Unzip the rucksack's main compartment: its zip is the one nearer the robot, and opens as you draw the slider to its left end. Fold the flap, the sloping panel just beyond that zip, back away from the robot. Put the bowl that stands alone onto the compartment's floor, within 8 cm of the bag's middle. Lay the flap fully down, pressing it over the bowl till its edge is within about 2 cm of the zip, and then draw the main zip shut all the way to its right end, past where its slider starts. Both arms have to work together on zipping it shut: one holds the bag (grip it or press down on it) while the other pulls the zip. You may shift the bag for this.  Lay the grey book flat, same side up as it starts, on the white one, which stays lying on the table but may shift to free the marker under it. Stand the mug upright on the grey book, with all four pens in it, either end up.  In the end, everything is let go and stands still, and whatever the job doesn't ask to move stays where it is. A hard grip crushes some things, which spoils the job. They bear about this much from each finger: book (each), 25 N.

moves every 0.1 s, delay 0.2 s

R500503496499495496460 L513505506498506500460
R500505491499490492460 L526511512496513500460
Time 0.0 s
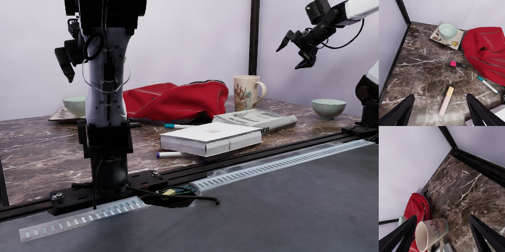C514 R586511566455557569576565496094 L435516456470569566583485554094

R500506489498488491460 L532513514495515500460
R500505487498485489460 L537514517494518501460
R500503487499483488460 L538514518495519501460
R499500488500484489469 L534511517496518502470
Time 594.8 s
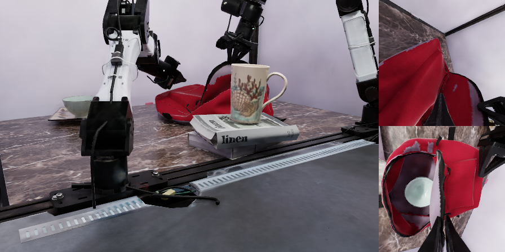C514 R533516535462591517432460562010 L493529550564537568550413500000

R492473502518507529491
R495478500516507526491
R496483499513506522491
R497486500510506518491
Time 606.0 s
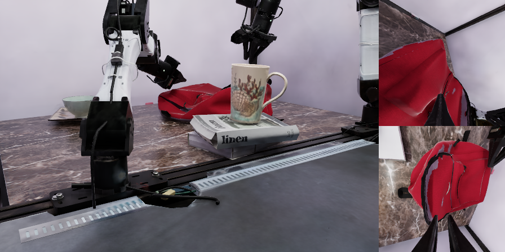C514 R545510526470593521437465569020 L493527552564536568549413500000

L468526521489492499500
L466524523490491499500
L470518524496492500500
L474512525501494500500
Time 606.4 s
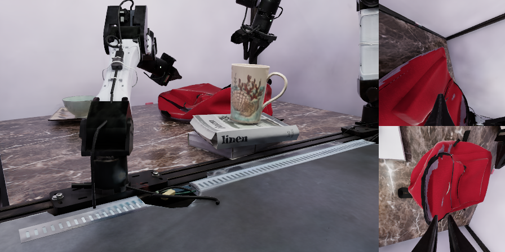C514 R545510526470593521437465569020 L486528559560538570549413505000

L482513516500495500500
L487517511501497500500
L490520507501498500500
L492524505500498500500
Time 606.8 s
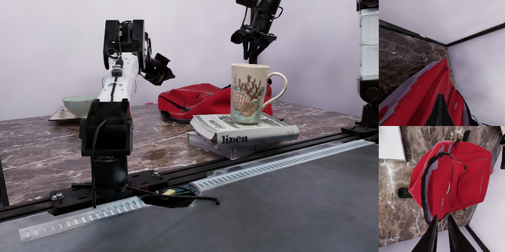C514 R545510526470593521437465569020 L482528565558535574549413504000

L492529504
L492528502
L492529501497498499500
L492528501496498499500
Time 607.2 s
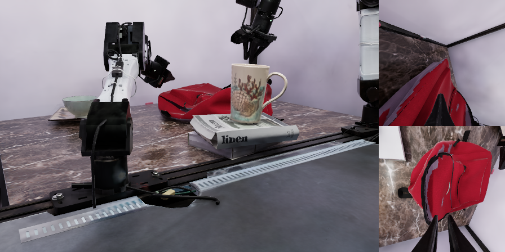C514 R545510526470593521437465569020 L482531565558534574549413502000

L492526501497498499500
L492528501496498499500
L492529500496498500500
L492528501496498500500
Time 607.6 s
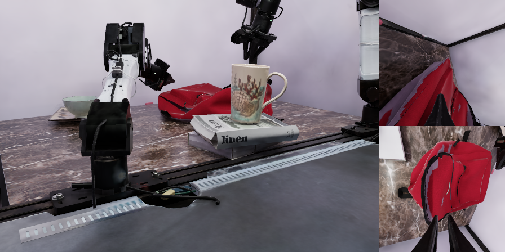C514 R545510526470593521437465569020 L482533565558535574549413503000

L492528500496498500500
L492529500496498500500
L492528500496498500500
L492526500496498500500
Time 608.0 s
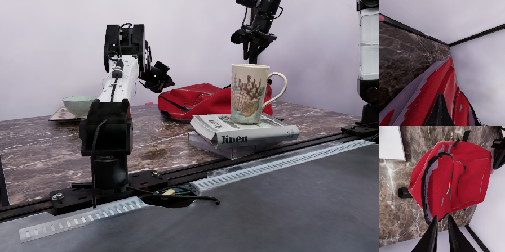C514 R545510526470593521437465569020 L482535565558536573549413504000

L492524500497498500500
L492522500497498500500
L492522500497498500500
L492519501497498500500
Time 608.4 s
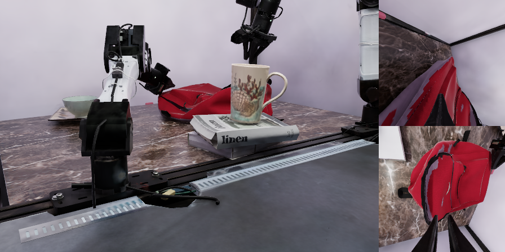C514 R545510526470593521437465569020 L482537565558536573549413505000

L493518501497498500500
L494515500
L496507500
L497507499
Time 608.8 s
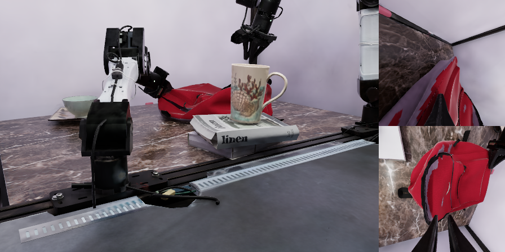C514 R545510526470593521437465569020 L481540565558536573549413505000

L497507499
L497507499
L497507499
L498507499
L498507499
L498507499
L498506499
L498506499
L498506499
L498506499
L498506499
L498506499
L498506499
L498506499
L498505499
L498506499
R501504499505503501530 L498505499
R502508497510506501530 L498505499
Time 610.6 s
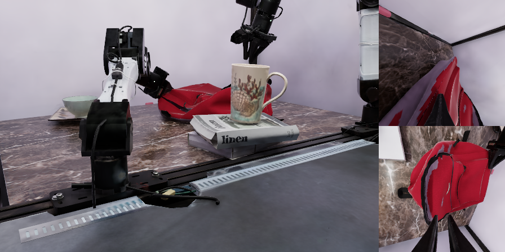C514 R545510526470593521437464569020 L481540565558536573548413505000

R500518493509504502520 L498505499
R497524488506501503500 L498505499
R497529492503499503500 L498505499
R499532496501499501500 L498504500
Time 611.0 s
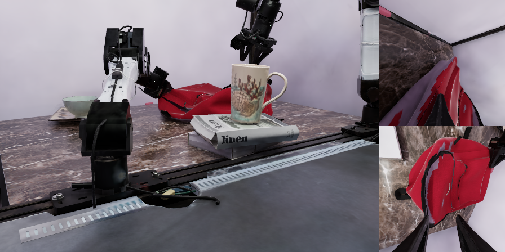C514 R545515524470592526437461567050 L481540565558536573548413505000

R504529498500499498500 L499504500
R507523499500499496500 L499504500
R506515502500499495500 L499503500
R506513504499499493500 L499503500
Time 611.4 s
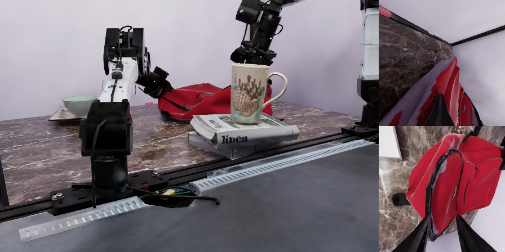C514 R545523523470592526437461567050 L481540565558536573548413505000

R504510507499499493500 L499504500
R502508508498499493500 L499504500
R502504509498500493500 L499503500
R503501508499500493500 L499503500
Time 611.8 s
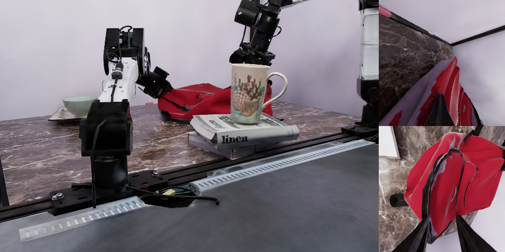C514 R544525525472592526436462567050 L481540565558536573548413505000

R502498506498499494500 L499503500
R502498507498499494500 L499503500
R501497509498499494500 L499503500
R501496509499499494500 L499503500
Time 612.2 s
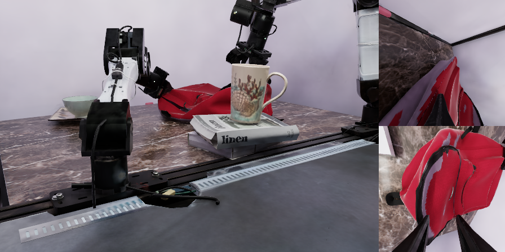C514 R541522528473593525435463567050 L481540565558536573548413505000

R499495510499500495500 L499503500
R496494512499500495500 L499503500
R492492515501500498500 L499503500
R489491516502501499500 L499503500
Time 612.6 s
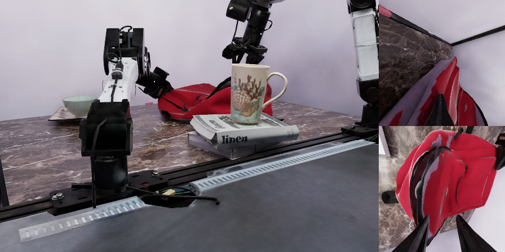C514 R538518531473593526436463567050 L481540565558536573548413505000

R490492515502500500500 L499503500
R490491515503501501500 L499503500
R496496511 L499503500
R501502507 L499503500
